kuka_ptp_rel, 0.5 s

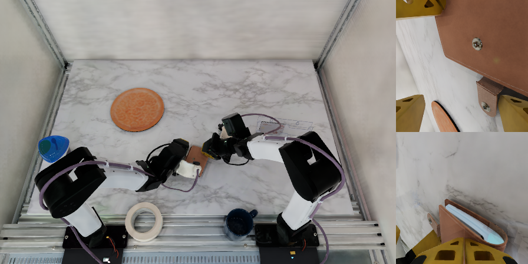R joints 31 99 44 0 -30 56, 290 -44 32, 20 68 -71, -21 -68 -70, 0. L joints -51 94 34 18 -22 75, 284 39 38, 71 -32 -63, -55 30 -78, 62. Camera -164 -6 944, 51 -2 -86, -1 -100 1

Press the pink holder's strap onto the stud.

R: PTP_REL {A1 0.00, A2 0.01, A3 0.00, A4 0.01, A5 -0.01, A6 -0.07}
L: PTP_REL {A1 -0.62, A2 -0.63, A3 3.18, A4 -4.28, A5 -0.48, A6 -0.51}
L: GRIP(62.1)
